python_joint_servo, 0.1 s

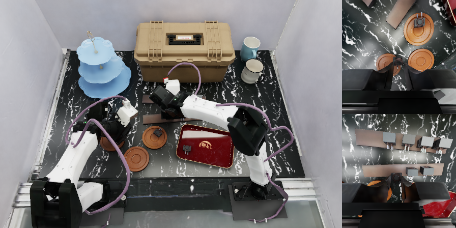R joints 52 118 91 -39 26 44, 334 22 65, 58 0 -82, 2 -100 1, 31. L joints -6 65 40 -37 24 38, 235 227 84, 39 -44 -81, -76 -64 -1, 31. Camera -164 50 946, 49 -3 -87, -5 -100 0
right.servo_j([0.909, 2.066, 1.594, -0.689, 0.460, 0.771])
right.gripper.move(0.031)
left.servo_j([-0.107, 1.134, 0.698, -0.653, 0.411, 0.657])
left.gripper.move(0.031)

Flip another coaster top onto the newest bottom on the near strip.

right.servo_j([0.896, 2.100, 1.577, -0.618, 0.451, 0.763])
right.gripper.move(0.020)
left.servo_j([-0.114, 1.069, 0.646, -0.498, 0.492, 0.412])
left.gripper.move(0.020)
